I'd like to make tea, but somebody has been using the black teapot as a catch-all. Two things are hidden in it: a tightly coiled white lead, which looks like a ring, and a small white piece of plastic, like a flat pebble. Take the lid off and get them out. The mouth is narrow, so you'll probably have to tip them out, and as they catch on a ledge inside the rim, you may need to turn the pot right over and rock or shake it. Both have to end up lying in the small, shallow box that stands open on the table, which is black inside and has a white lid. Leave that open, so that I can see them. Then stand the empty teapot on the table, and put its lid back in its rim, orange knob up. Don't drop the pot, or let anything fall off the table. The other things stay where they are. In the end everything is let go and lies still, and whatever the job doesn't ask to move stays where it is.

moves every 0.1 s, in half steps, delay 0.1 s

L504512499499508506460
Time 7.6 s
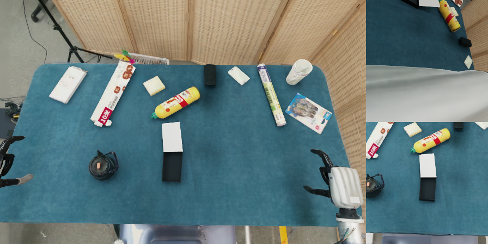C568 R599662277439565546507447585104e610598198 L390644282556567549497443582102e375586202

L507522500500516513460
L517540500498528524460
L523552500496536531464
L526558501496542535476
L526558501496544535500
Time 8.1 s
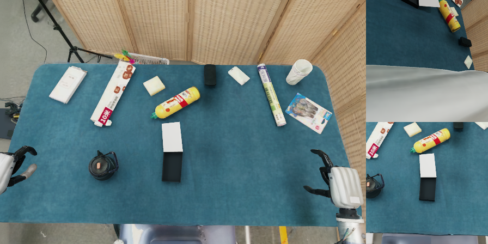C568 R599662277439565546507447585104e610598198 L393654282550580534530447580023e376590206

L526554498496544535500
L524550499498544537500
L523548500498544537500
L523548500496544535500
L524550499496544535500
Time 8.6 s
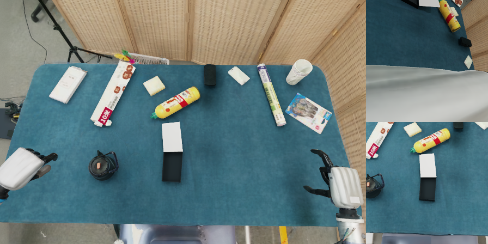C568 R599662277439565546507447585104e610598198 L398667282530594516572466561023e379596216

L526552498496544535500
L527556500496544535500
L527560500496544535500
L526554498496538531500
L523548498498532527500
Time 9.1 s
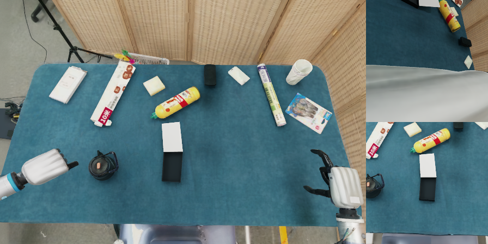C568 R599662277439565546507447585104e610598198 L404681282504600507595494530023e385601225

L510528500499518516500
L503510498498506504500
hold
hold
hold
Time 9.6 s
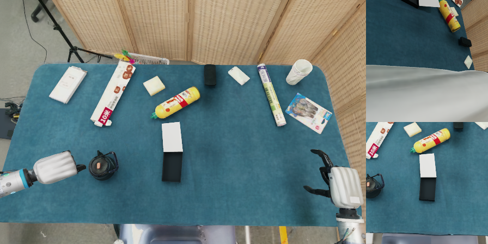C568 R599662277439565546507447585104e610598198 L405684283498600506597501522023e387602229

hold
L516506501
L528512504
L546518511
L549518516
L540512513
L528512511
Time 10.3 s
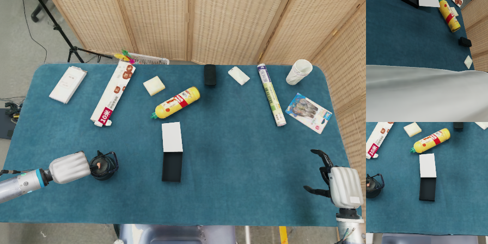C568 R599662277439565546507447585104e610598198 L416689283499600505598500522023e389600232

L526514511
L526514508
L516510505
L511510504
L511512504
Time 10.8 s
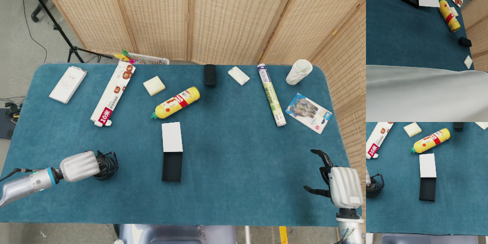C568 R599662277439565546507447585104e610598198 L420692285498600506598501522023e390601233

L511512504
L506508505
L504508505
L502512503
L502508503
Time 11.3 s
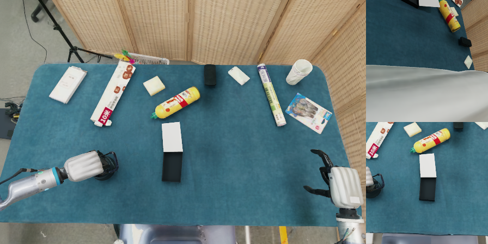C568 R599662277439565546507447585104e610598198 L422695285498600506598501522023e391603234

L501506502
L498506501
L500506500
hold
hold
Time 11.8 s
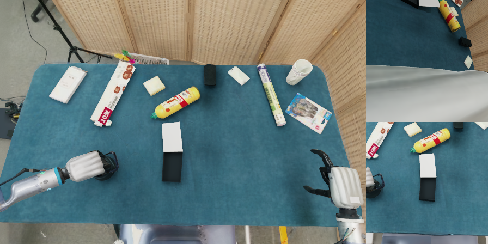C568 R599662277439565546507447585104e610598198 L422696286498600506598501522023e392605234

hold
L500500500500500500478
L500500500500500500478
L500500500500500500493
L500500500500500500493
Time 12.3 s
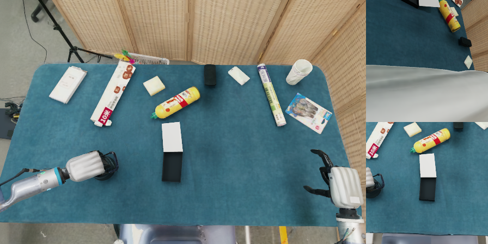C568 R599662277439565546507447585104e610598198 L422696286498600506598501522011e391604234

L500500500500500500493
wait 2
L500494500
L500490500
L500480503
L500472503
L523470490
L544472479
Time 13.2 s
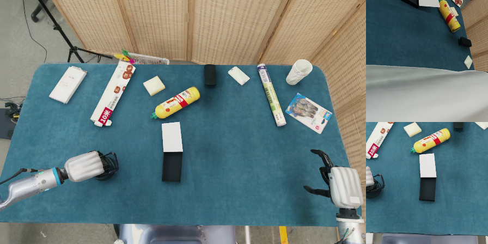C568 R599662277439565546507447585104e610598198 L424692285498600506598501522011e390600234

L559484468
L557498470
L559504468
L540502480
L534518482
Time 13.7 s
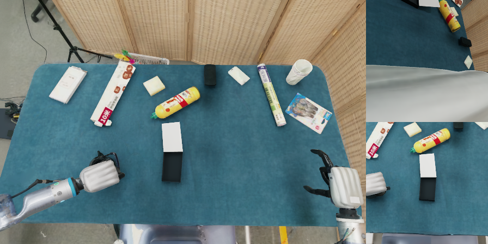C568 R599662277439565546507447585104e610598198 L440690276499600506598500521011e389594234

L538534481
L538532477
L522534486
L511538494
L511540494
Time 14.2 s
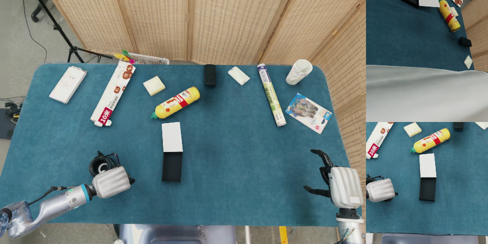C568 R599662277439565546507447585104e610598198 L446699273498600506598501522011e390600234

L509530496
L505524496
L505520496
L503516498
L503514498
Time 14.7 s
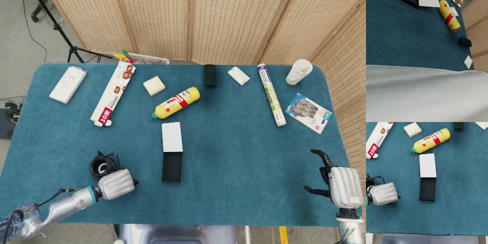C568 R599662277439565546507447585104e610598198 L447705272498600506597501522011e392606233

L502512499
L503512498
L502514499
L500508497
hold
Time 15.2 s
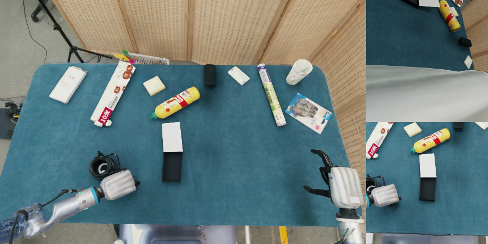C568 R599662277439565546507447585104e610598198 L447708272498600506597501522011e393609233

hold
hold
hold
L500496500500500500540
L500492500500500500540
L497482500500500500540
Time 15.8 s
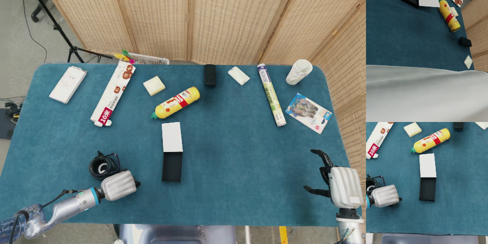C568 R599662277439565546507447585104e610598198 L448707271498600506598500522037e392609232

L498472497500500500540
L488468487500492493540
L475470476498486487536
L457482462495476476521
L448488454492468466510
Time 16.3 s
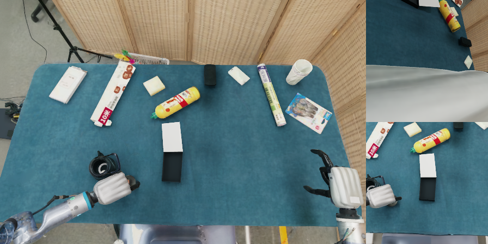C568 R599662277439565546507447585104e610598198 L443700267508600504595491531094e388608226

L448496454491462462500
L456496461492462459500
L466498478493462458500
L473500490494462459500
L480498500494462459500
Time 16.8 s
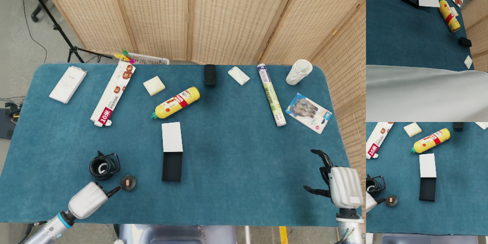C568 R599662277439565546507447585104e610598198 L432700259542591504570464561095e388620209

L480498503493460460500
L480498503493460460500
L478500501494462459500
L478500504494460459500
L480500503493460460500
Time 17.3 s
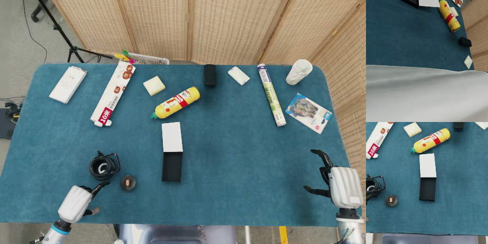C568 R599662277439565546507447585104e610598198 L427700259569570518529451582095e396633197

L478500501493462460500
L475500504493460460500
L478500504493460460500
L478502504492462459500
L474502512489462458500
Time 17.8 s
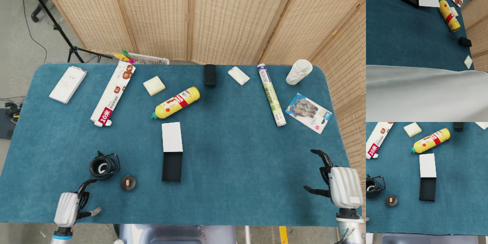C568 R599662277439565546507447585104e610598198 L422699260581544540482455587095e403638190

L468500521489460458500
L459500538492460459500
L451500552490460460500
L466504558492468466500
L479508558494474472500
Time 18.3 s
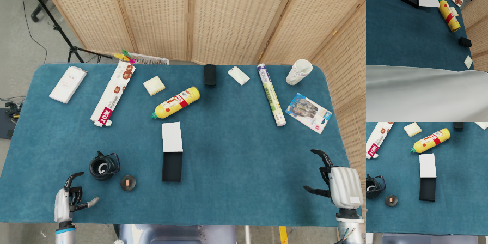C568 R599662277439565546507447585104e610598198 L414699269576522562444473578095e403637188

L499514548497484482500
L520516537497492490500
L517510520
L506504508
hold
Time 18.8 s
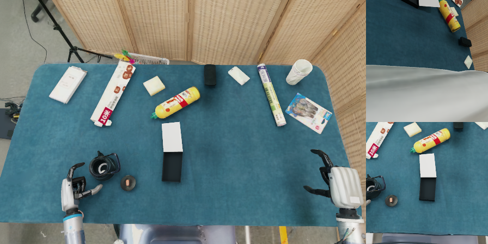C568 R599662277439565546507447585104e610598198 L414701278571515569433482572096e405639193

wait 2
L506502505
L510502510
L512504513
L512504513
L513502510
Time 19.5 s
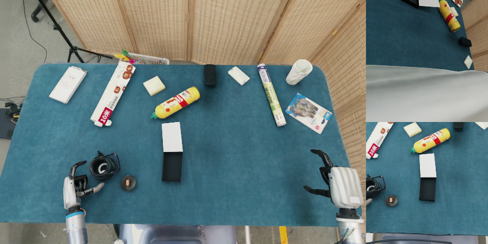C568 R599662277439565546507447585104e610598198 L416702280571515569433482572096e406640194

L509502508
L509502508
L510502510
L511502512
L508502507e503502518
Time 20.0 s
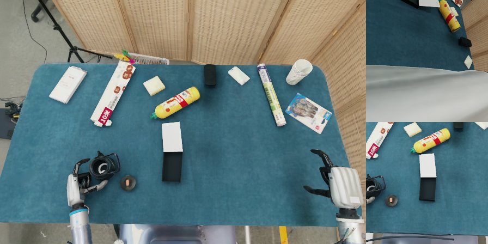C568 R599662277439565546507447585104e610598198 L418702282571515569433482572096e408641196

Le501500514
hold
hold
hold
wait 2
L497500500500500500460
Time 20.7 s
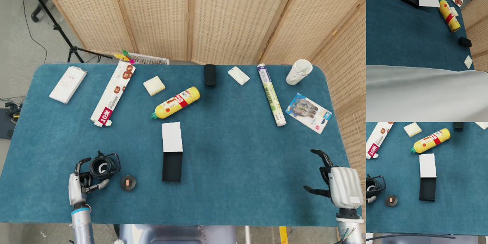C568 R599662277439565546507447585104e610598198 L419702282571515569433483572096e408641197

L497500500500500500460
L499500498500500500460
L500500500500500500460
L500500500500500500460
L500500500500500500460
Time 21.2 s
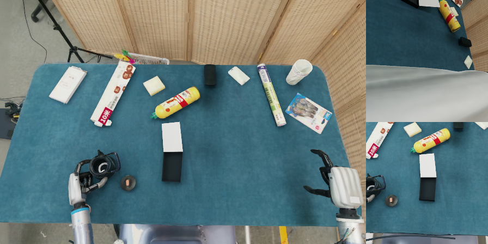C568 R599662277439565546507447585104e610598198 L419702282571515569433483572078e408641197

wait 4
L500498500
L500494500
L500488500
L498484501
L497480500
L497480500
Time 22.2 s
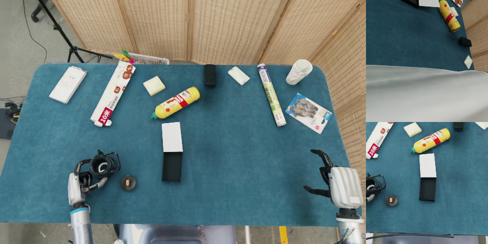C568 R599662277439565546507447585104e610598198 L419700282571516569434483573078e406640197

L498484501
L498492501
L498494501
L498494501
L497496500
L498496501
L498496501
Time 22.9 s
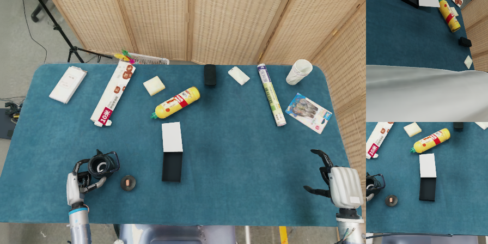C568 R599662277439565546507447585104e610598198 L419699282571515569433483572078e404638196

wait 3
L511490502500506507490
L521480502499514516490
L542472503500524527490
L558468504500530537490
L575470506502530543490
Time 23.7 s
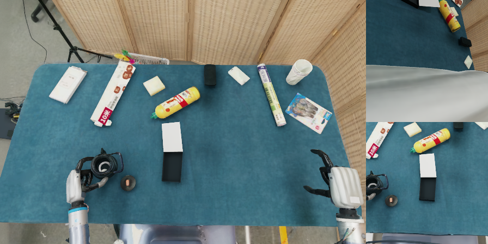C568 R599662277439565546507447585104e610598198 L426694283575531558449472581078e401636198

L578474507505528546490
L582478506508526547490
L586480505510526547490
L589480506512526546490
L592478506512528543490
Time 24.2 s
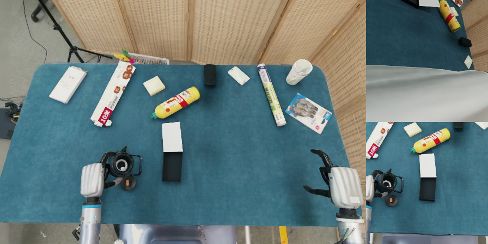C568 R599662277439565546507447585104e610598198 L445689284566561544488451586078e402636205

L582480506517528542490
L576482505518528544490e521502544
L568484504521526544490e518498544
L565482504521528542490
L562486503522528543490
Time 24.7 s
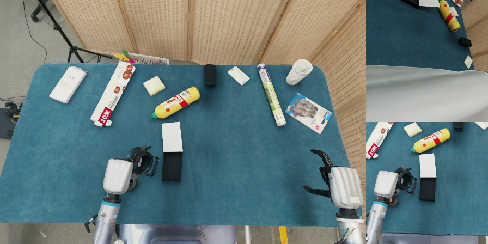C568 R599662277439565546507447585104e610598198 L463684286546577543529441575078e406636214

L564488502525528544490
L563492500528528541490
L566496498529530538490
L566498495530530537490
L565498496533528538490
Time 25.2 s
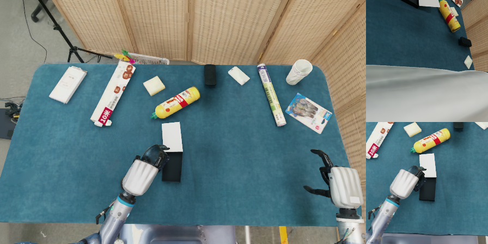C568 R599662277439565546507447585104e610598198 L476682287529580553564442551078e410636221

L559500496530524533490
L552500496523522528490
L530502497512512516490
L512502499504504505490
hold
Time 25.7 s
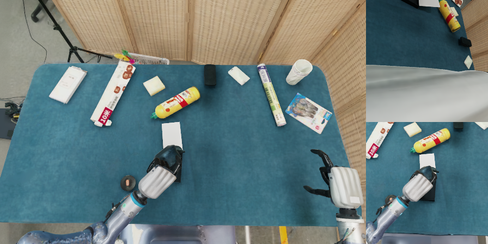C568 R599662277439565546507447585104e610598198 L486682286521574564582451529078e415636226

hold
hold
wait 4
L503502498506500508490
L502502496512500513490
L507506492521500522490
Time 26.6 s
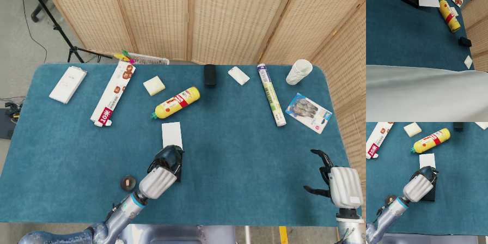C568 R599662277439565546507447585104e610598198 L486682286518572567585454527078e416636226

L507508492529500528490
L510512490530500533490
L510514490529500536490
L510518490526500535490
L511520492526500535490
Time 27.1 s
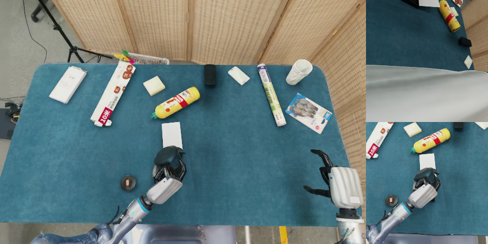C568 R599662277439565546507447585104e610598198 L488685284498553585595476518078e420639224

L510520493526502538490
L512518493524502539490
L511520494520502537490
L511522494518502534490
L508520494516504531490
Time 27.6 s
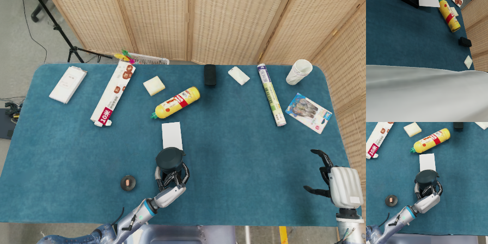C568 R599662277439565546507447585104e610598198 L491690283484530594599506514078e422640224

L506518495514504529490
L505514496514504525490
L502512499513506520490
L502508499513506518490
L502506499513506518490
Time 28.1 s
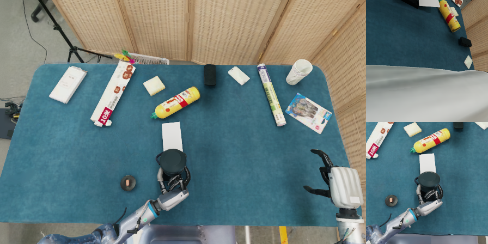C568 R599662277439565546507447585104e610598198 L492693282484514598596525512078e423639224

L502506496512504516490
L502504496511504514490
L499504498510504513490
L499504498511504512490
L499502498512504513490
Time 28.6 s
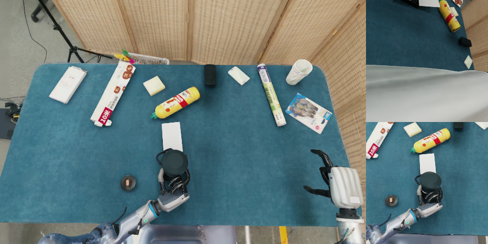C568 R599662277439565546507447585104e610598198 L493694281487502599593535512078e423639225

L499500498512504513490
L498498494512506513490
L492494496515506514490
L486492495518506514490
L484492492519506516490
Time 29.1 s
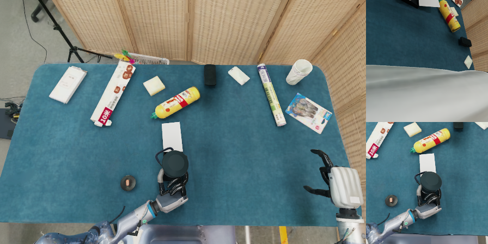C568 R599662277439565546507447585104e610598198 L492692280492487599589544513078e421638225

L480490493519504518490
L478490494517504520490
L485492496517506520490
L489494498518506521490
L493494498514504519490e474490499
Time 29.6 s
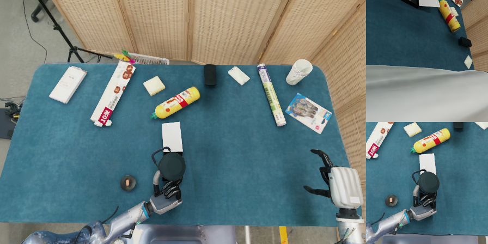C568 R599662277439565546507447585104e610598198 L489690278500471596582555517078e417636226

L494496499512504516490e476490498
L494498502507502510490
L497500502
hold
L497500502
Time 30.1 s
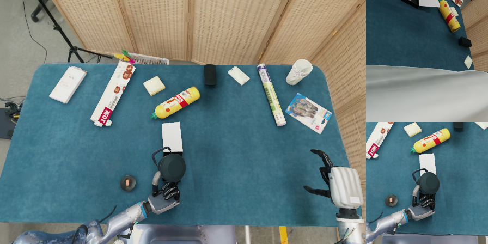C568 R599662277439565546507447585104e610598198 L489689278506464593577561519078e413634226

L497500502
L496500501
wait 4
L502500503494498492490
L505500504488496484490
L515498504482494473490
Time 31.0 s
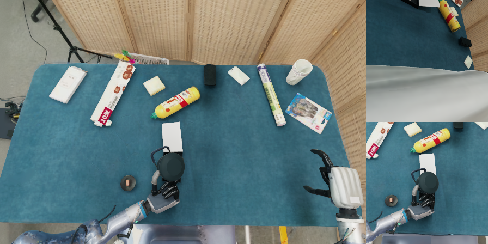C568 R599662277439565546507447585104e610598198 L488689279502468595579558518078e415635226

L521498502475492464490
L520494503474492459490
L514490505472492459490
L505488506472492459490
L499486508470492460490
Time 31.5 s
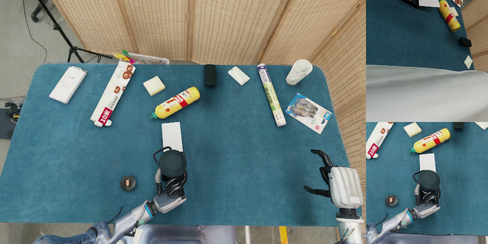C568 R599662277439565546507447585104e610598198 L491689281488496599594531513078e420639223

L497486510471490462490
L496486508470490460490
L493490508469492458490
L496488505469492458490
L495484506469492458490
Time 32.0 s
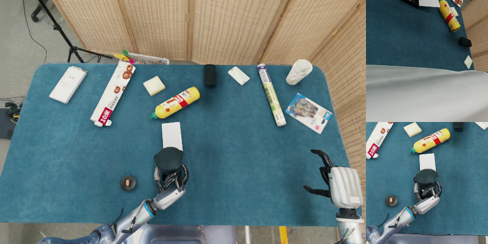C568 R599662277439565546507447585104e610598198 L489686283485530594599500516078e421640222

L495480506469492456490
L489476508470492457490
L490476507468492457490
L495478506465492456490
L495482506465492456490
